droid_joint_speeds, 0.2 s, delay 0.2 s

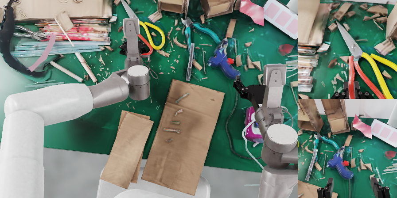R joints -8 13 1 -126 6 61 8, 462 -224 176, 79 14 -59, 17 -99 -1, 70. L joints -61 17 105 -65 -109 -12 55, 600 146 18, 77 18 -62, 22 -97 0, 10. Camera 110 18 1125, 26 4 -97, 15 -99 0

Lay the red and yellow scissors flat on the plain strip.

[0.00, 0.00, 0.00, 0.00, 0.00, 0.00, 0.00, 0.00, -0.12, 0.52, 0.14, -0.92, 0.18, -0.03, 0.08, 1.00]
